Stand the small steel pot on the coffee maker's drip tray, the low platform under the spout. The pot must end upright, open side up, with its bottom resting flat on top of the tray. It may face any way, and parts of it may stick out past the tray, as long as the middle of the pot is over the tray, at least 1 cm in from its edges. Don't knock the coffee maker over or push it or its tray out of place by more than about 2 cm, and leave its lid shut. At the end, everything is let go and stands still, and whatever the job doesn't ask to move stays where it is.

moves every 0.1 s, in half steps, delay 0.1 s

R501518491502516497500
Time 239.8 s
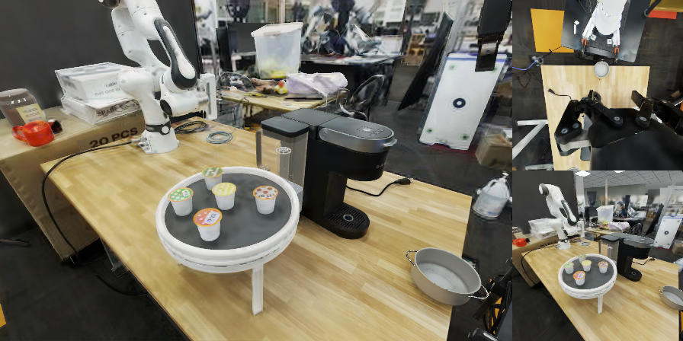C530 R596521360508598481435491424088e666447280

R502536482503532492500
R502550475506544487494
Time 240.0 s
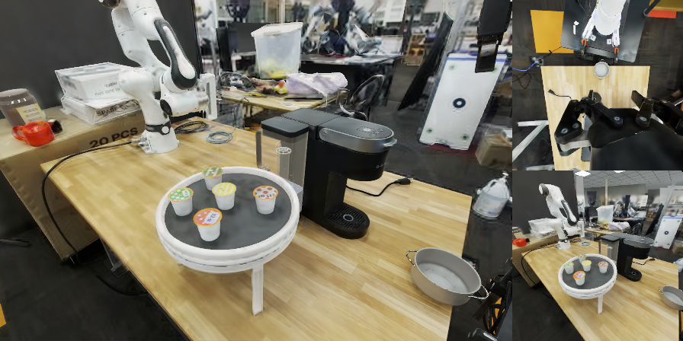C530 R596522359509598481433492426088e666447280

R501556472506550483494
R504556472508552479493
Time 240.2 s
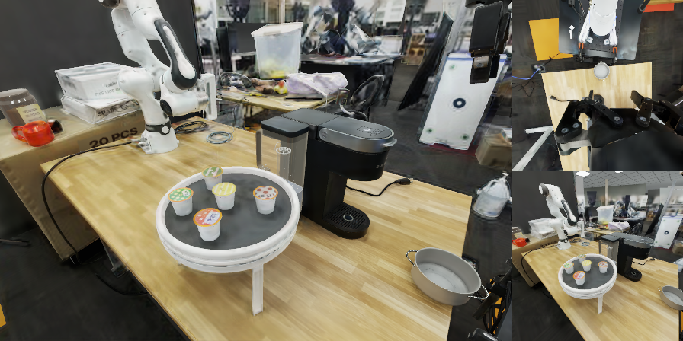C530 R595526357510598480425494434084e666447280

R505554473511554479500
R508554476511554479495
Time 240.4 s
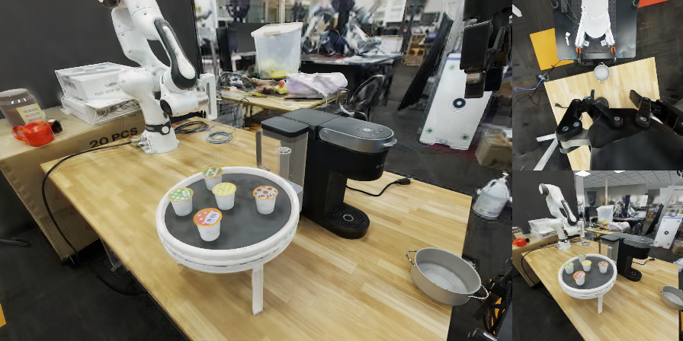C530 R595530355513597480417499444080e665447279

R508554479512554477500
R509556482513554475495
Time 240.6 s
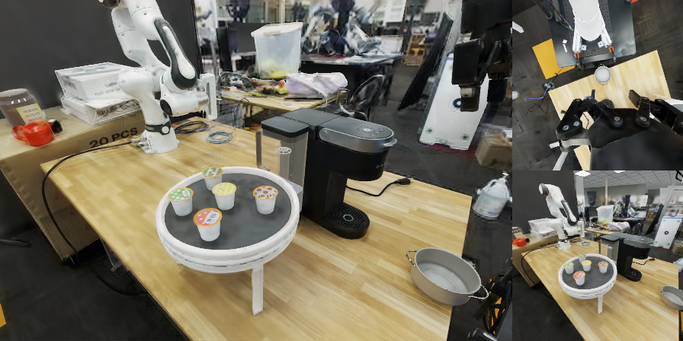C530 R595534352516597480411505455078e664447279

R508556484513552475500
R507558485516552475495
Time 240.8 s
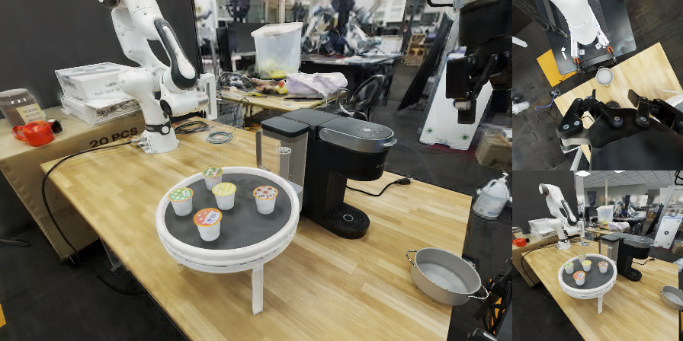C530 R595538350519596480406511467075e663447278

R509558486516552475500
R509558486519552474495
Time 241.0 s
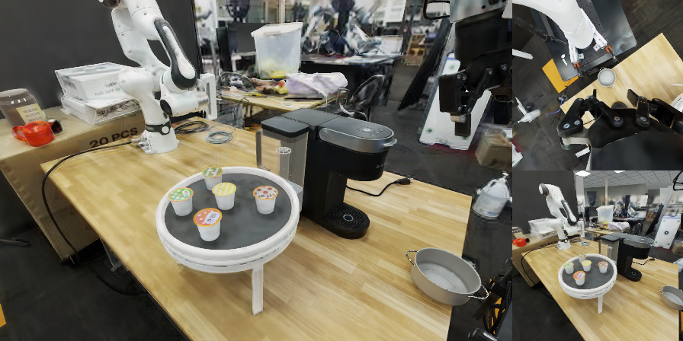C530 R595542348522595480404518480072e662447278

R509558486519552474500
R509558486519550474495
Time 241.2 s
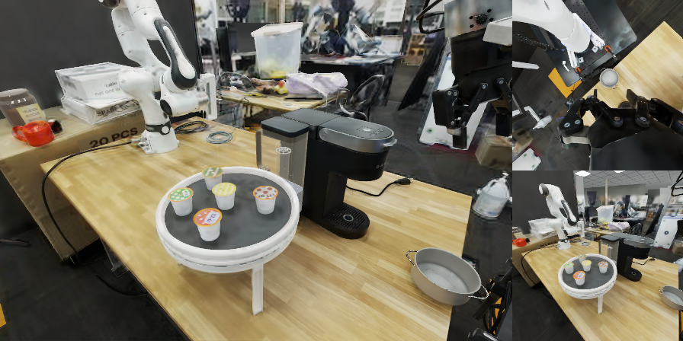C530 R596547346526595480403525493069e660447279

R506558487519550474500
R506558487520550475495
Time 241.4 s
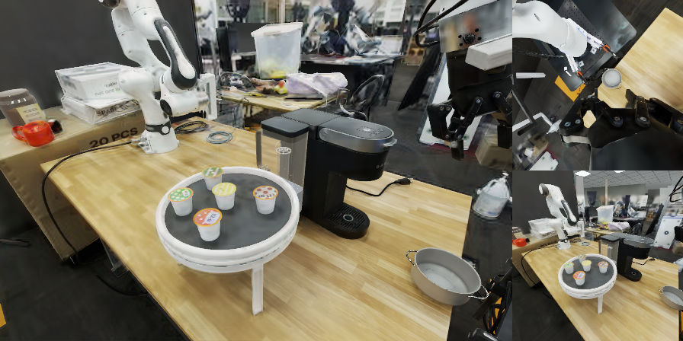C530 R596551344529594481405531506066e658447280

R506558487520550475500
R507558488520550475495
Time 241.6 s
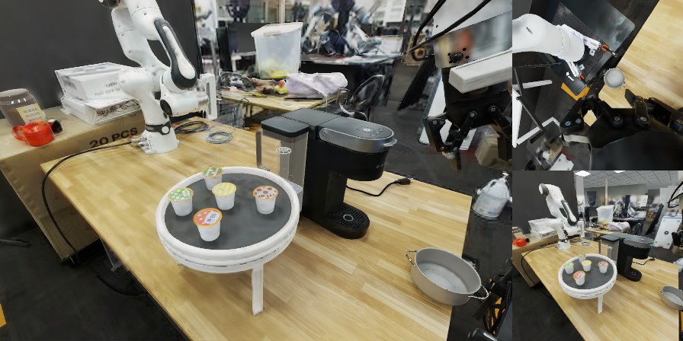C530 R596555343533593481409536519063e656447281

R506558490522550476500
R506558490523548474495
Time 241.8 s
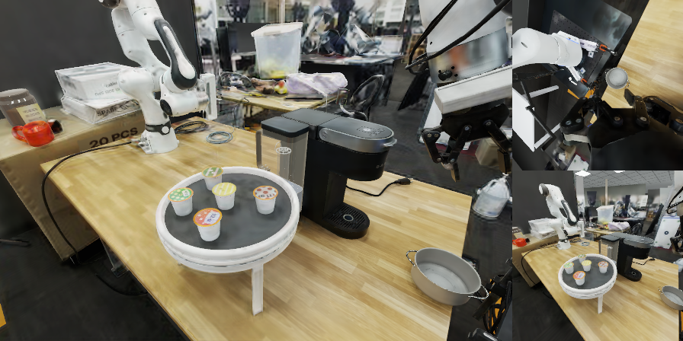C530 R596559341536591481414540531060e654446282

R505558489523548474500
R505560489525548475495
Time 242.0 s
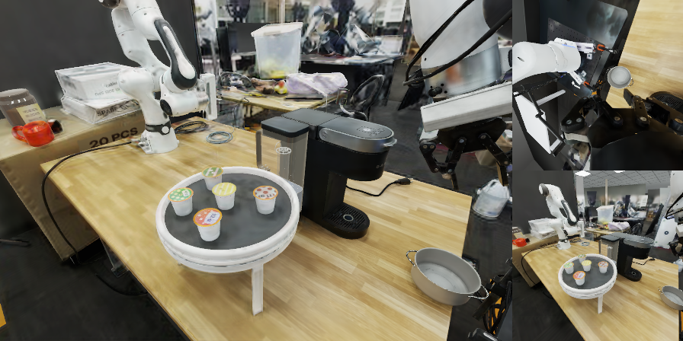C530 R597564340539590481421543544057e652446284

R502560489525548475500
R504560490525546475495
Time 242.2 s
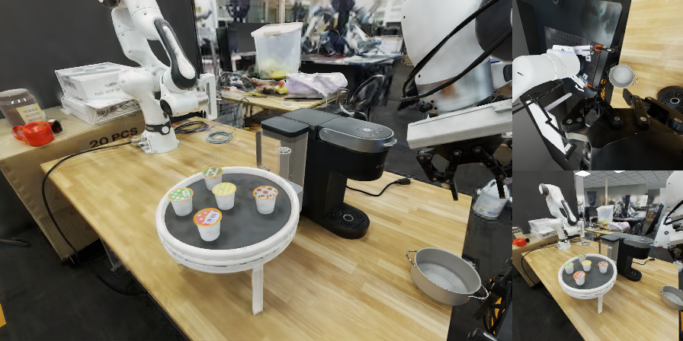C530 R597568338542589481430545555054e650446287

R504560490525546475500
R502562489528546475495
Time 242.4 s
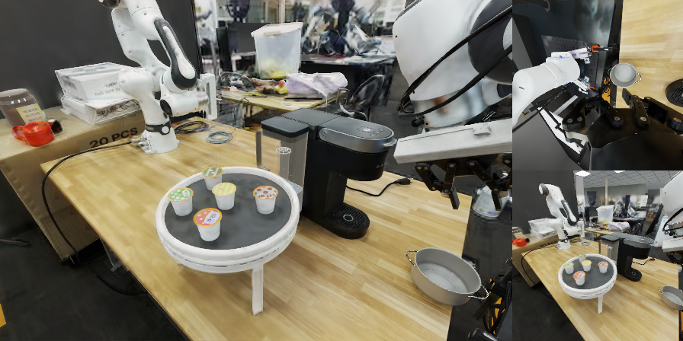C530 R597572336546587482440546565051e647447289

R502562489528546475500
R502562489529546476495
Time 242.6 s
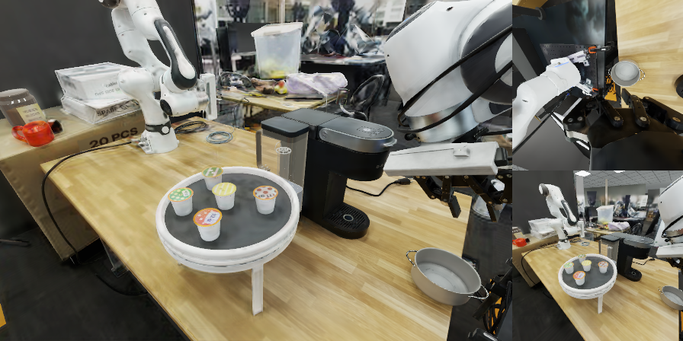C530 R597577335549585482450544575049e644447293

R501562491529544476500
R499562490529544476500
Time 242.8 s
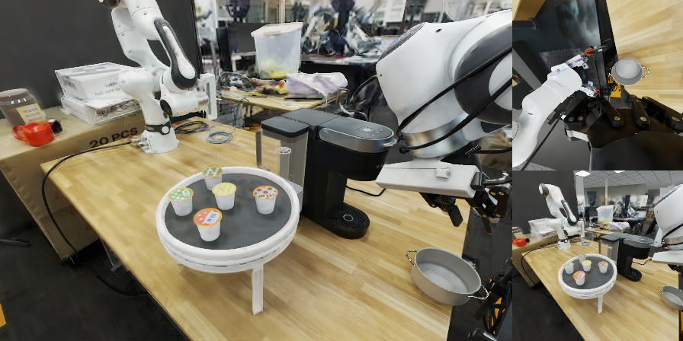C530 R598581334552583482462541583046e641448296

R497560489531544477500
R495560490531542477500
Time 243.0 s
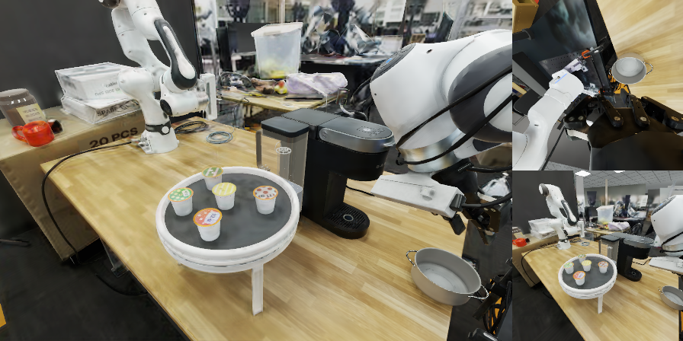C530 R599586332555581482474537589044e638449300

R492560490531542477500
R491560492531540477500
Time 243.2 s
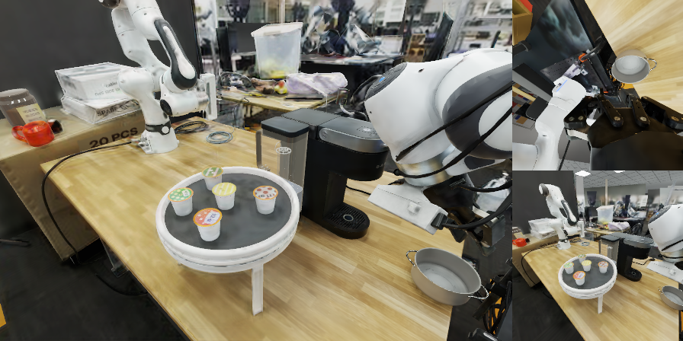C530 R600590331558580482486531594044e635450304

R491562492533540478500
R489546498524528484500
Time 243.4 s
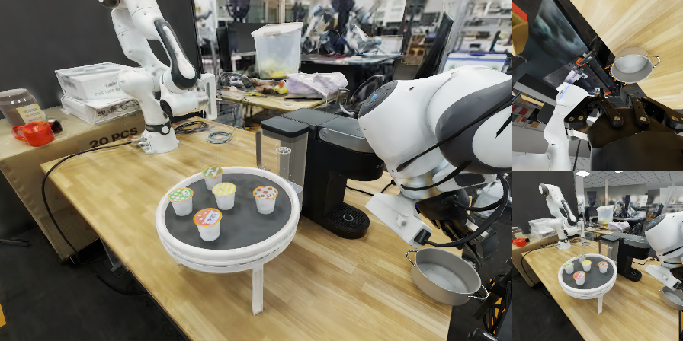C530 R600594330561577483497524597044e632452308

R491542499522526483500
R492538502521524485500
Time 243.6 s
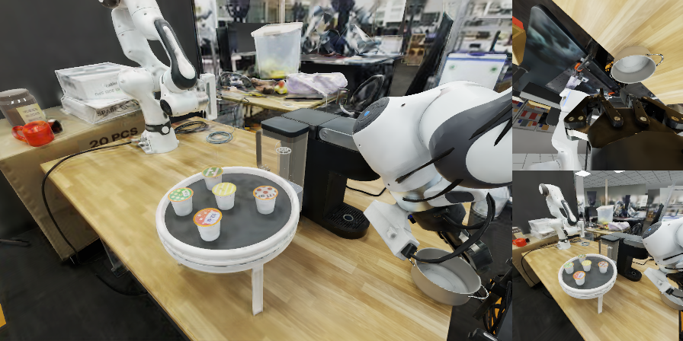C530 R600598329563576482506518598044e629454311

R492536502523524486500e412524433
R488526497519520488500e424520433
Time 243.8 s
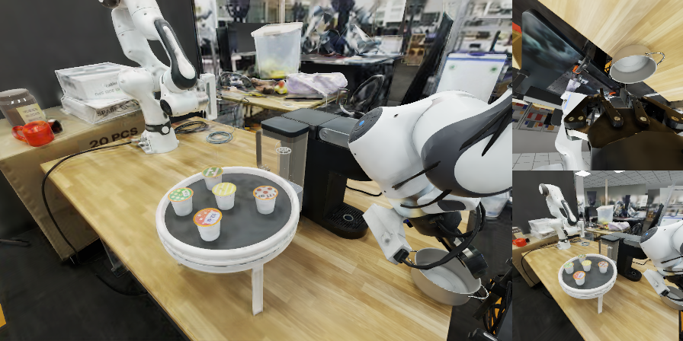C530 R601600329565574482511514598044e625456311

R488524497521520489500e426522425
R488522500520518491500
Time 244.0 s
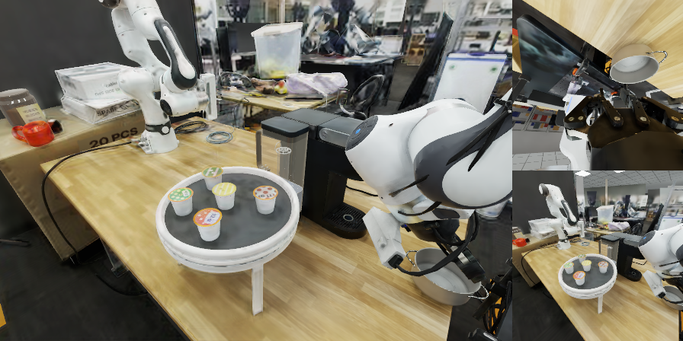C530 R601602328566573482515510598044e620457306

R491522504517516492500
R492524505516514493500
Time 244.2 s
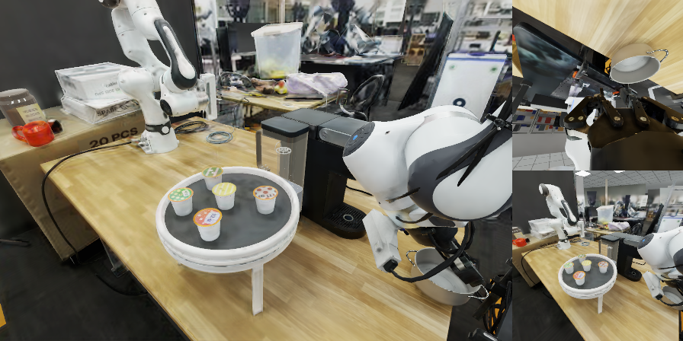C530 R601604328567572483519505598044e616458301

R493524507514516492500
R495522508514516492500
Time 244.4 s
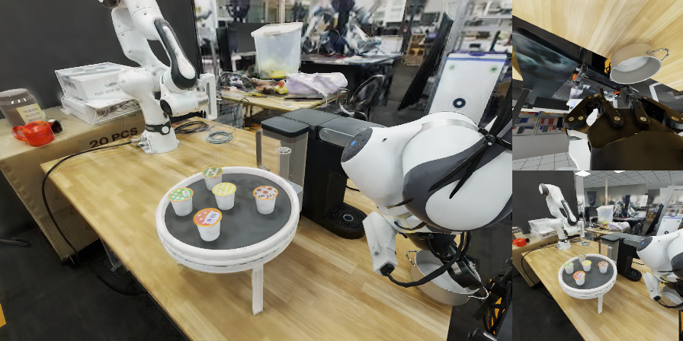C530 R601605327568571483522502597044e612460298

R493516507510510495500
R491510506509506496500e471520467
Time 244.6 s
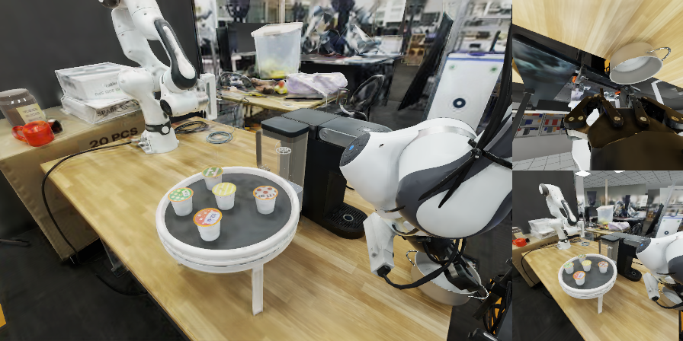C530 R601607328569571483526499597044e609461295

R490504505506504499500e482512479
R488502504
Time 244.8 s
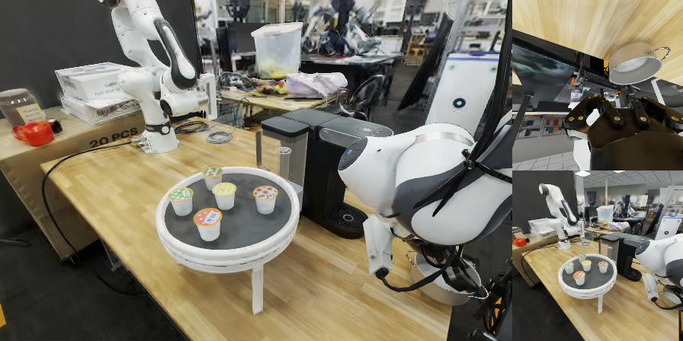C530 R601608328570570484526497596044e607463292

R488500504
R491498504
